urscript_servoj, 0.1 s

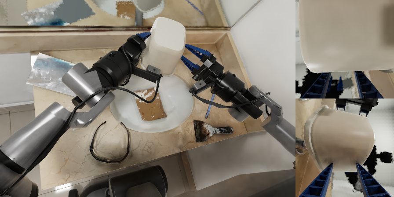R joints -1 -57 21 -107 9 -10 -127, 459 -186 219, 80 58 -15, 11 10 99, 51. L joints -39 36 -48 -93 -142 -9 -12, 512 -52 215, 61 -76 -20, -18 11 -98, 47. Camera 178 177 718, 24 -34 -91, -22 -93 29
servoj([-0.0210, -0.9967, 0.3691, -1.8686, 0.1488, -0.1777, -2.2238]) # right
rq_move(126) # right
servoj([-0.6892, 0.6270, -0.8431, -1.6237, -2.4826, -0.1488, -0.2174]) # left
rq_move(136) # left

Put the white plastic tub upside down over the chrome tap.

servoj([-0.0130, -0.9684, 0.3554, -1.8412, 0.1603, -0.2238, -2.2484]) # right
servoj([-0.6857, 0.5950, -0.8618, -1.5951, -2.4976, -0.0993, -0.2000]) # left
rq_move(133) # left
